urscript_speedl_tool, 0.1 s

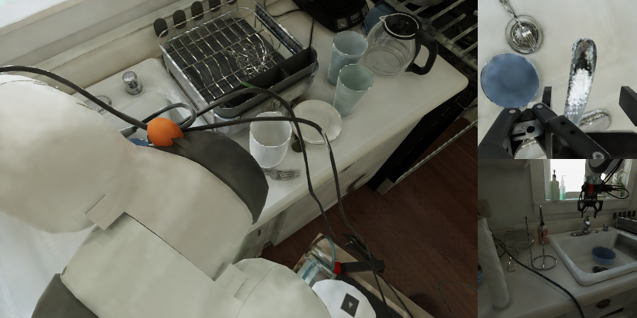R -454 633 336, 0 100 0, -99 0 -15, 68. Camera 816, 0 89 46, 100 0 0

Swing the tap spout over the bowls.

speedl(in_tool([0.004, -0.010, 0.130, 0.01, 0.01, -0.04]), a=5)
rq_move(48)
